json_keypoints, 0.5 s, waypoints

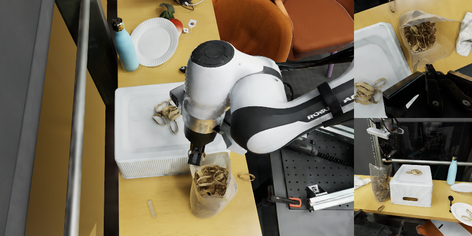R 611 94 277, 2 20 -98, 16 97 20, 2. Camera 640 332 985, 4 -44 -90, -100 -6 -1
{"arm": {"points": [608.6, 70.1, 394.1, 609.4, 83.5, 274.3, 612.9, 104.9, 278.8]}}

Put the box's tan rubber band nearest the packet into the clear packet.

{"arm": {"points": [579.6, 114.9, 378.5, 576.4, 139.3, 260.7, 574.1, 158.4, 266.4]}}
